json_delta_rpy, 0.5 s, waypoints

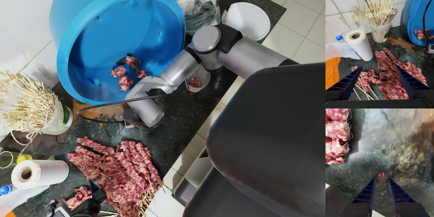R 319 -31 27, 1 0 -100, 76 -65 0, 38. L 342 329 208, 79 -19 -58, -26 -97 -4, 103. Camera 169 80 874, 18 -21 -96, -79 -62 -1

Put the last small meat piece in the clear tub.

{"right": {"position": {"x": -0.7, "y": -0.7, "z": -12.2}, "rotation": {"roll": -0.3, "pitch": 0.4, "yaw": 0.0}, "grip": 0.08}}
